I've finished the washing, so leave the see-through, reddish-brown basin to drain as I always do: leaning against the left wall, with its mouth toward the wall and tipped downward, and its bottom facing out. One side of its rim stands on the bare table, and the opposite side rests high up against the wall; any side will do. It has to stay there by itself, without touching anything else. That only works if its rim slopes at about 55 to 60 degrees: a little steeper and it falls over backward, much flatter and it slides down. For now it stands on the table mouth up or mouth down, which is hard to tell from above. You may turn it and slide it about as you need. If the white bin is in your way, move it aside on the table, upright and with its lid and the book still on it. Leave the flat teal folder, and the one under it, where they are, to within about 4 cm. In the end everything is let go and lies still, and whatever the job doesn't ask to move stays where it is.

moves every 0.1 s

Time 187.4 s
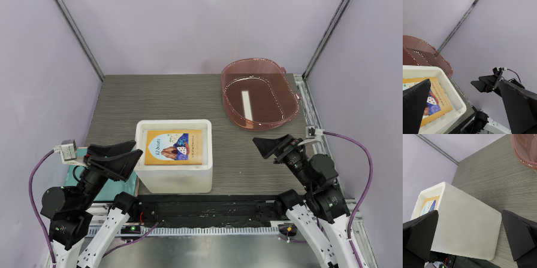C560 R549665340453505588563572529089 L455634320555466576545436438090

R502499508499502498482
R504499516497504496482
R508499531494506492487
R511495541493508488500
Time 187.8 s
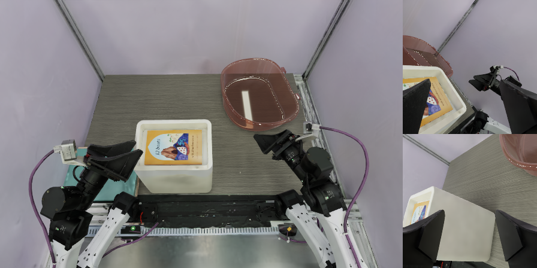C560 R551669346459514590568571519072 L455634320555466576545436438090

R518489553491507485500
R522488559490505482500
R529492564488503480500
R533499565487501479500
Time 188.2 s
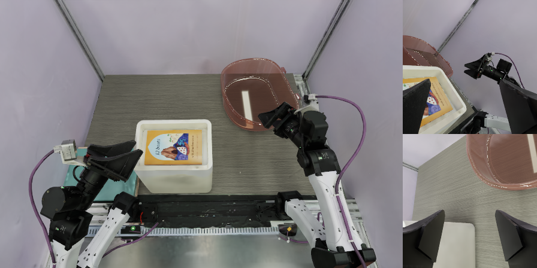C560 R560670367473536589580560499072 L455634320555466576545436438090

R534505561486496479500
R537507558485493479500
R540511556485490480500
R540512554485487480500
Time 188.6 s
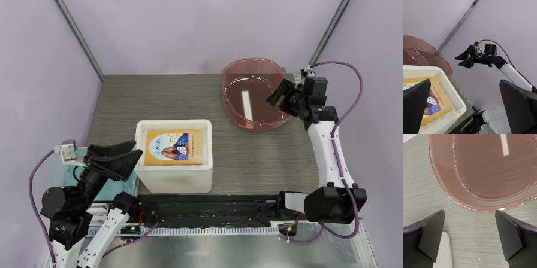C560 R573676389481558579590543489072 L455634320555466576545436438090

R540518552485484481500
R540522551485482482500
R541526548487481483500
R541528546488480484500
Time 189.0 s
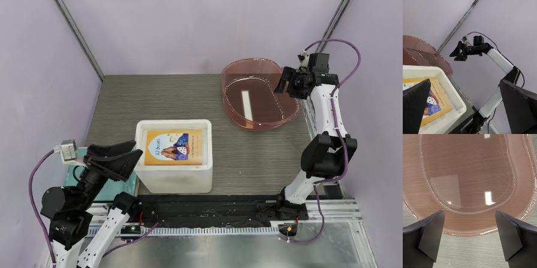C560 R587686409483574565596526495072 L455634320555466576545436438090

R541530543491480485500
R541530543493479486500
R537528535496481488500
R533524529498483490500
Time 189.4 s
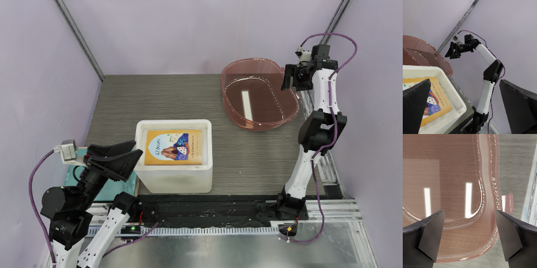C560 R599697424484580557599514507072 L455634320555466576545436438090

R524516517499487493500
R517507513501489495500
R508498506502492498500
R502493502502494499500
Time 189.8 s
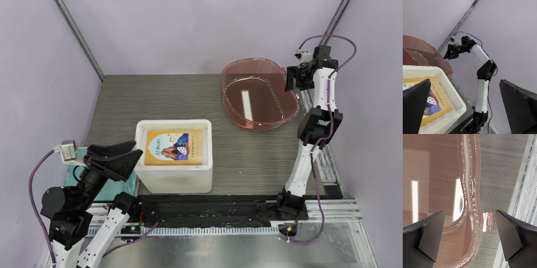C560 R606704429485583554598507516072 L455634320555466576545436438090

R498491499502496501500
R498490499502497501500
R497490500502497501500
R498490500502498501500
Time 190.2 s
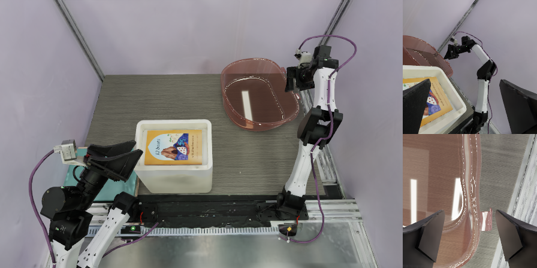C560 R606704429484583554598507518072 L455634320555466576545436438090

R498491500
R499495500
R499498499
hold
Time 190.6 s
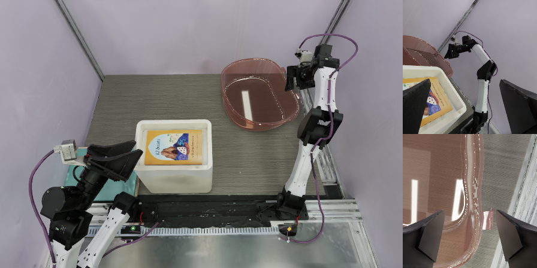C560 R606702429483582554598508519072 L455634320555466576545436438090

R501498500
R501498500
R501498500
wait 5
R501506504500499500500
R503513508
R503525516
R502537522501498500500
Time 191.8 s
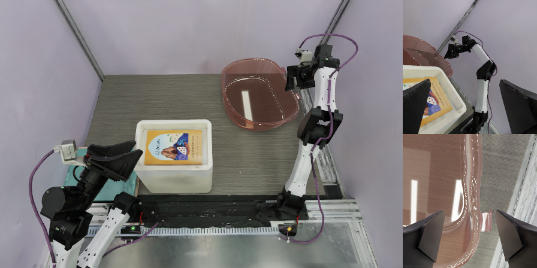C560 R606704430483582555598507520072 L455634320555466576545436438090

R499544527500498500491
R496544527500498500491
R494538524500499501483
R493529521501499500488
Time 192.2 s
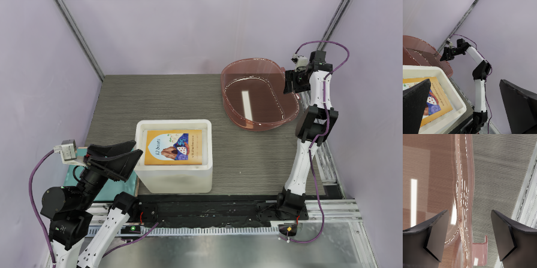C560 R608716436482583553598509520056 L455634320555466576545436438090

R492515517502499500460
R493506513503499500460
R494503510502499500460
R497505508502500499480
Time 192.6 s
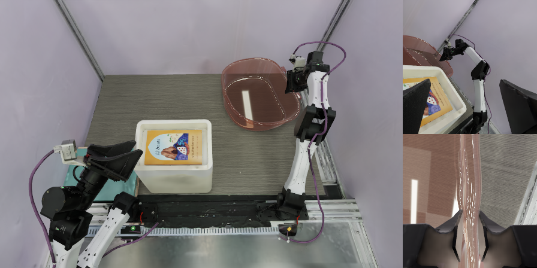C560 R606718438481582554597509521020 L455634320555466576545436438090

R497505507501500499481
R498505507501500499481
R496505505501501499490
R494505503
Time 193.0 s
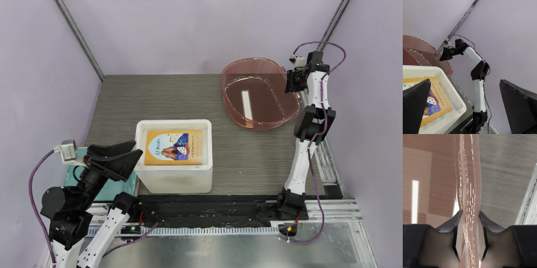C560 R606718438481582554598510520019 L455634320555466576545436438090

R490505498501504499490
R486504493501505498490
R476504485500509498490
R468504479499512497490
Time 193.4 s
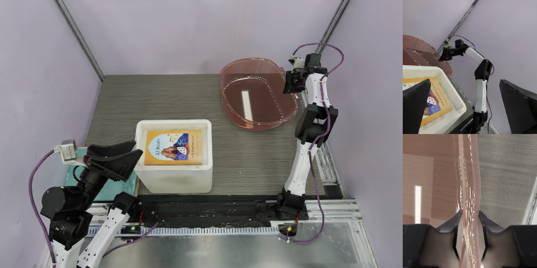C560 R603718436483580557598510515019 L455634320555466576545436438090

R462504474498516497490
R461504471498519497490
R470504475498518497490
R474504472498521497490
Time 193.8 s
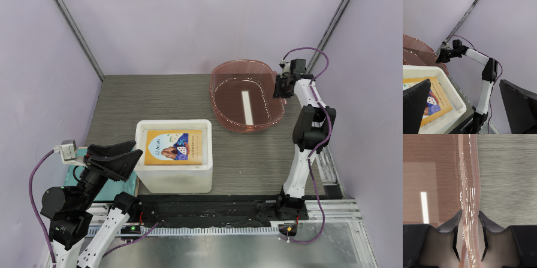C560 R589718429489580558599511503019 L455634320555466576545436438090

R477503471498524496490
R482503471498523496490
R479503469497525496490
R479503467497526495490
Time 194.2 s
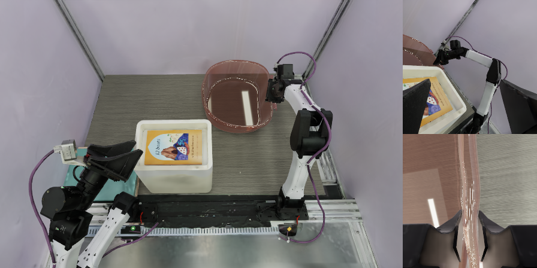C560 R578718423498581559598513486019 L455634320555466576545436438090

R488503469497524494490
R488503466497526494490
R488503464497529494490
R496503467497525493490
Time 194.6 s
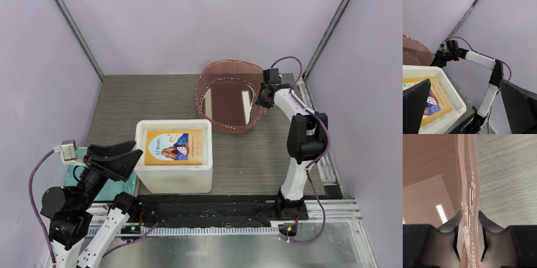C560 R568718417507581558594514470018 L455634320555466576545436438090

R495502464496528493490
R496503460495530492490
R503503464495526492490
R500503459495528492490
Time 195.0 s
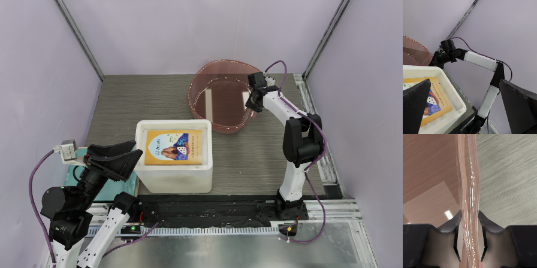C560 R559718412517581556587514454018 L455634320555466576545436438090

R500503455495531492490
R495503451494533492490
R495502448494535492490
R505500457494528492490
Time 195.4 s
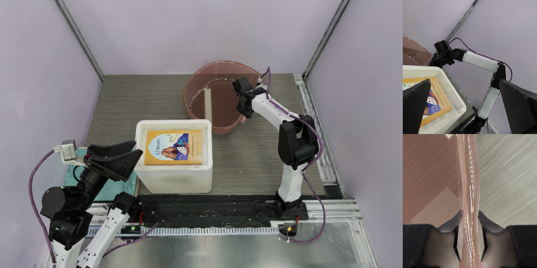C560 R549718403528582551575515435018 L455634320555466576545436438090

R508500461494526491490
R510501465494524491490
R509502468495523491490
R513503472495519491490
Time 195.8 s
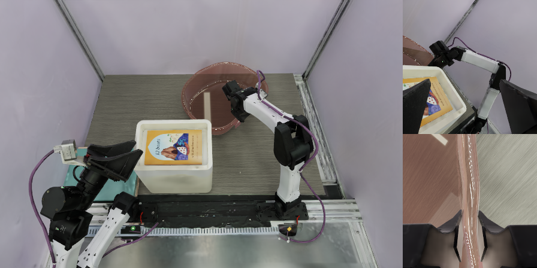C560 R544717398535582544562515423018 L455634320555466576545436438090

R513503473495516491490
R515502475494514490490
R515501475494513490490
R516501476494512490490
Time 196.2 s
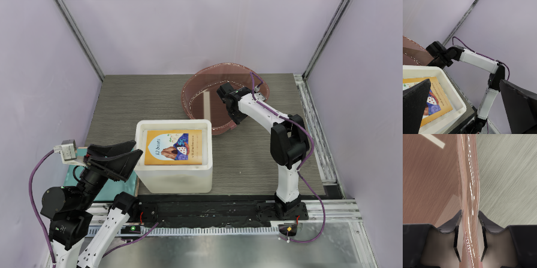C560 R542717395538583541556515418018 L455634320555466576545436438090

R517502477494510490490
R517501477494510490490
R517501477493509490490
R517501477493509490490
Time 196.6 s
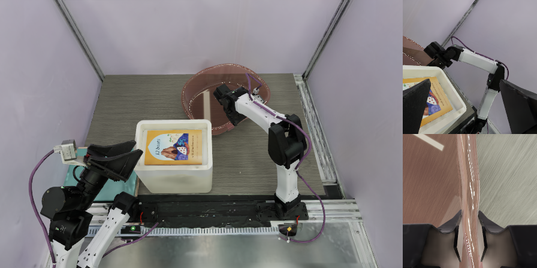C560 R540717393541583539550515415018 L455634320555466576545436438090

R519501479493507490490
R521502480493506489490
R522501482493504489490
R522501483493504489490
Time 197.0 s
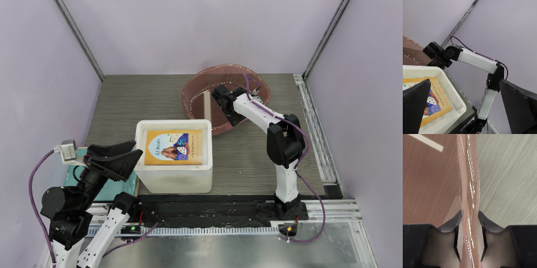C560 R539717392542583537547515413018 L455634320555466576545436438090

R522501483493503490490
R522502483493503490490
R521502483493503490490
R519502484493501491490
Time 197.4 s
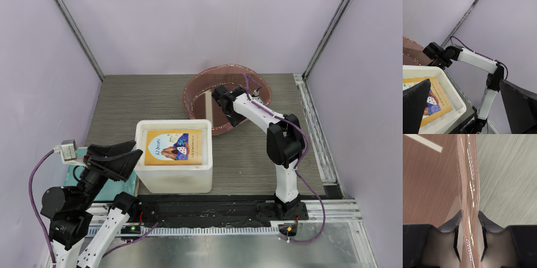C560 R540717391544582536545514412018 L455634320555466576545436438090

R517501485494500491490
R514502487494499492490
R513502488494499493490
R513502489494499493490
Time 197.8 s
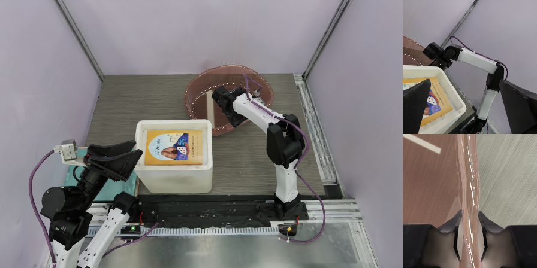C560 R541717391546582535544513411018 L455634320555466576545436438090

R512502489495499494490
R510502490495499494490
R508503492495498496490
R505503493496498497490
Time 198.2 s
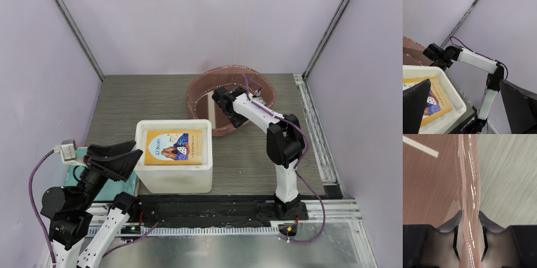C560 R543717390549580534544510411019 L455634320555466576545436438090

R503503494496498498490
R503503495496498499490
R502503495497498499490
R502503495497498499490
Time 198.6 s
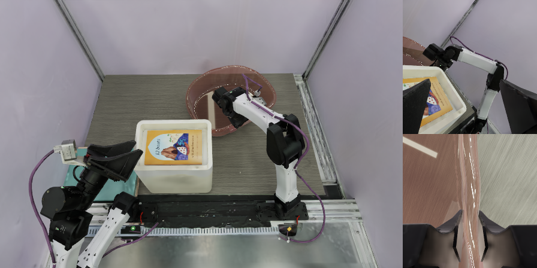C560 R543717389550580533544509411019 L455634320555466576545436438090

R502503496497498499490
R500501497
R500500498
R499500498
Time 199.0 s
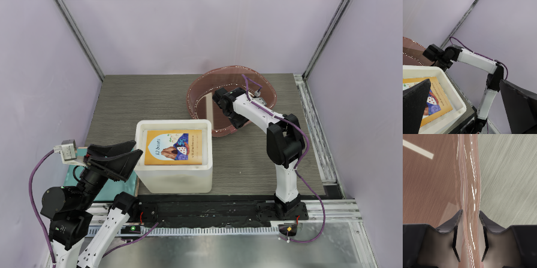C560 R544717389550580533545508411020 L455634320555466576545436438090

R499500498
R498500498
R498501498
R498500498
R498500498
R498501498
R498501498
R498501498499500501534
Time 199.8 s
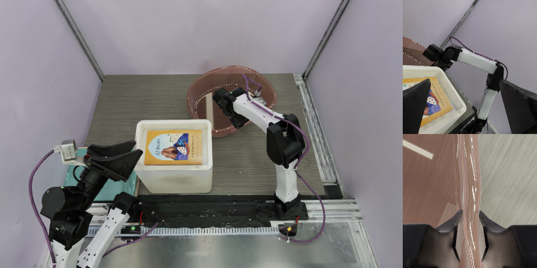C560 R544718388551580532546507411021 L455634320555466576545436438090

R498500498499500501534
R497500501500501502531
R487498517510504508500
R483498523514506510500
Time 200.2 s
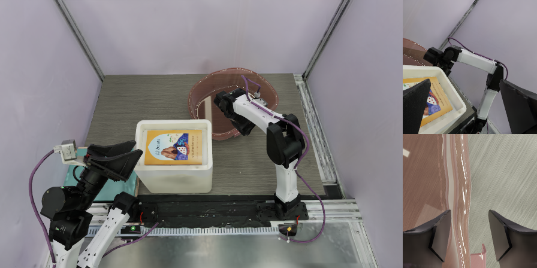C560 R549718382556579524550491414053 L455634320555466576545436438090

R482498525514506510500
R482498524514506510500
R483491524513504509500
R483484523512502509500
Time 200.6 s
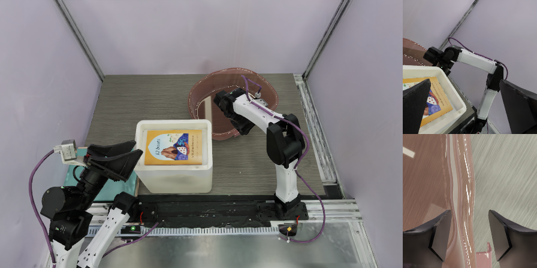C560 R547718384554580526547497412053 L455634320555466576545436438090

R484467522509497509507
R486455519506493509507
R492441515503484509512
R499434511500476509507
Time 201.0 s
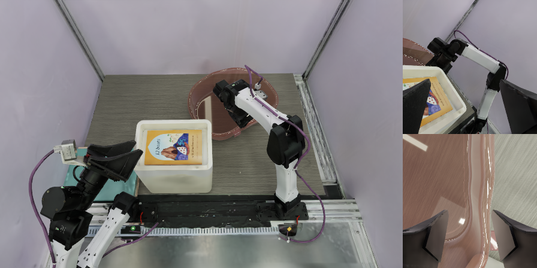C560 R543709388547583531551504414061 L455634320555466576545436438090

R509439506498470508516
R514442504499466509511
R517452502500464508517
R517461504501462507510
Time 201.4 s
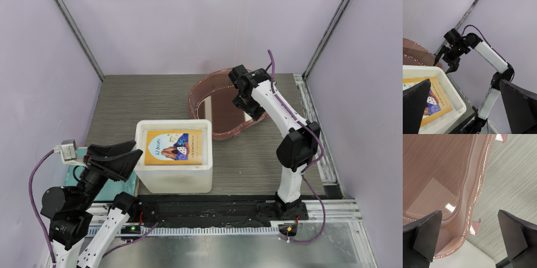C560 R550694387531588535572502431082 L455634320555466576545436438090

R518471506502461506510
R519479509503460505500
R521485511505460503500
R522485513507459503500
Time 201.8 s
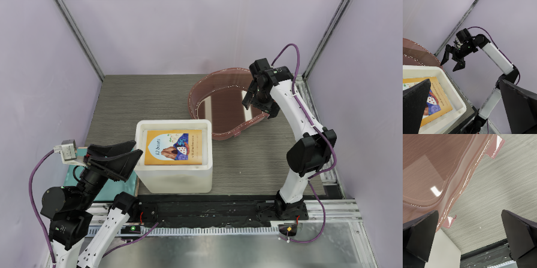C560 R559690386516592536590502456088 L455634320555466576545436438090

R522485516509459503500
R523484519510458503500
R524485522511458502500
R525487523512458502500
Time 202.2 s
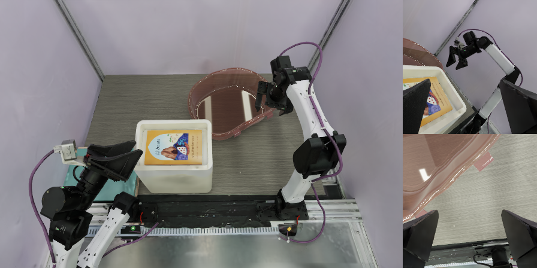C560 R568689386503593536598504482088 L455634320555466576545436438090

R525488524512457502500
R525489527513457503500
R524490531514457503500
R523492535514457504500
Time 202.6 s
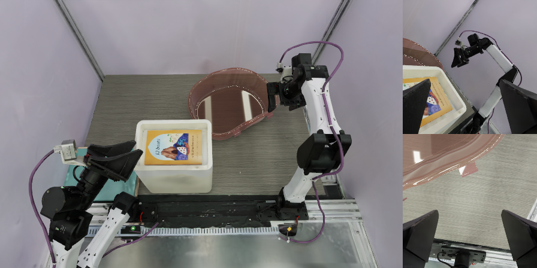C560 R580689390485592536598508519088 L455634320555466576545436438090

R522496535514457505500
R521498535514457507500
R518502535516458509500
R516506535517458511500
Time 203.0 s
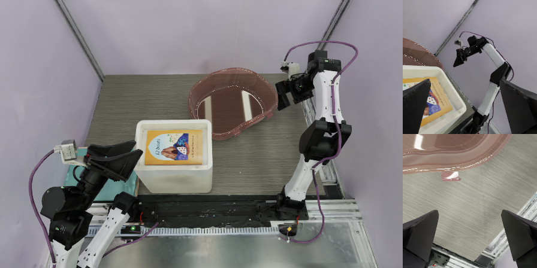C560 R589692397468589531586513550088 L455634320555466576545436438090

R511514535519459513500
R508519536520459515500
R502531536522461516500
R499538538524462518500
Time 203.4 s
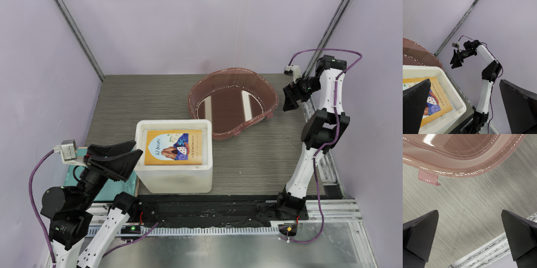C560 R595703405447581524562518576088 L455634320555466576545436438090

R492543535525466519500
R489542537527469519500
R485537533527474517500
R484529532527478516500
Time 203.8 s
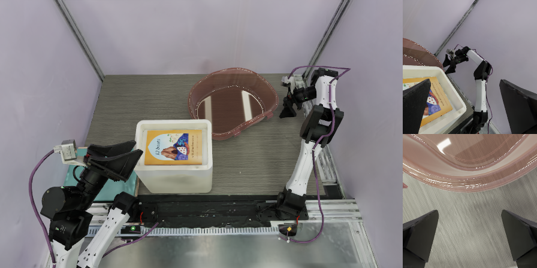C560 R594720410431570515539519590088 L455634320555466576545436438090

R486518528525484513500
R488510526523488512500
R491500521519493509500
R493493519516496507500
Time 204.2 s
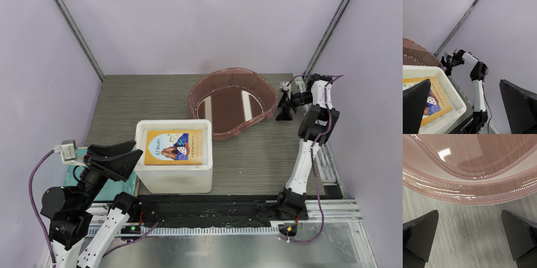C560 R591729413422561513525511596088 L455634320555466576545436438090

R495490516513498505500
R496490515512499504500
R497491515511499504500
R497491515510499504500
